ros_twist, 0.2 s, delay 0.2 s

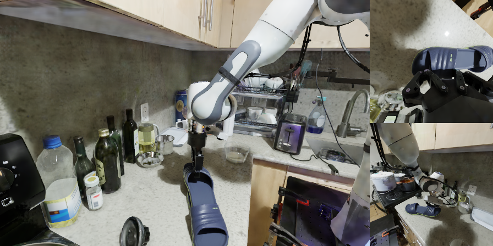R 510 44 78, -7 11 -99, -61 79 13, 57. Camera 230 589 490, 50 -80 -32, -84 -54 3

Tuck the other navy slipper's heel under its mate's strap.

twist: {linear: {x: -0.036, y: 0.045, z: -0.005}, angular: {x: 0.01, y: 0.02, z: 0.00}}
gripper: {position: 0.017}
